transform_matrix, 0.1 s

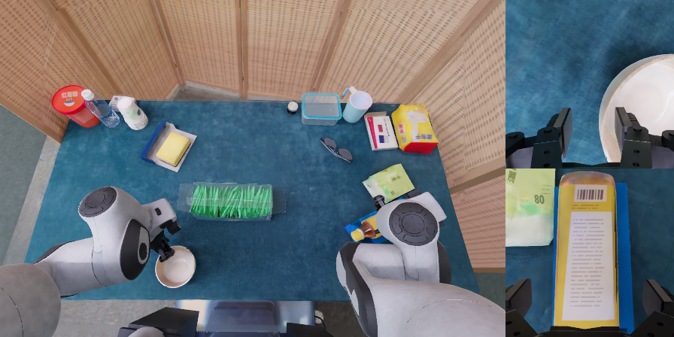R 419 -385 127, 21 -36 -91, -86 -51 0, 85. L 288 241 60, -15 -13 -98, -74 -64 20, 34. Camera 252 -10 841, 37 3 -93, 11 -99 1
right matrix: 0.462 -0.862 0.211 0.419 -0.783 -0.508 -0.360 -0.385 0.417 0.001 -0.909 0.127; gripper: 0.085
left matrix: 0.656 -0.739 -0.154 0.288 -0.755 -0.643 -0.128 0.241 -0.004 0.201 -0.980 0.060; gripper: 0.034

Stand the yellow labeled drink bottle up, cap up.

left matrix: 0.656 -0.738 -0.157 0.292 -0.754 -0.644 -0.129 0.247 -0.006 0.203 -0.979 0.107
